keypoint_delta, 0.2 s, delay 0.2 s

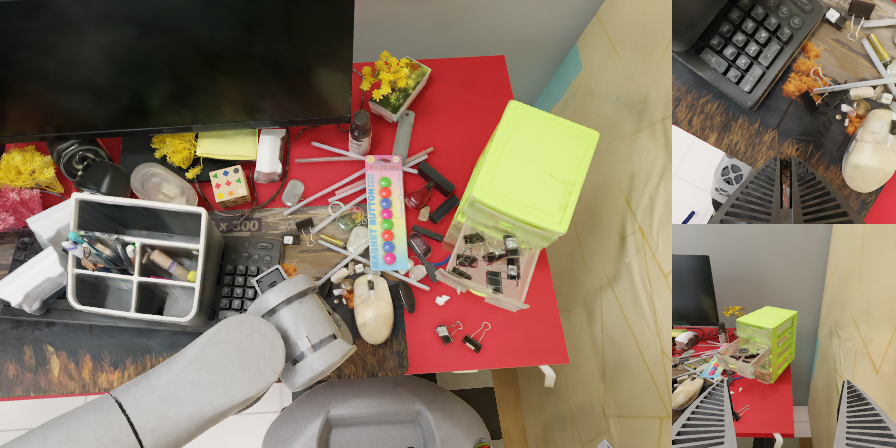R 355 591 -53, -5 38 92, 100 -2 6, 119. L -39 782 68, -1 100 3, 84 -1 54, 9. Camera 841, 0 95 32, 100 0 0

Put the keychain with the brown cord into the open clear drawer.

L500499499496501496505501502
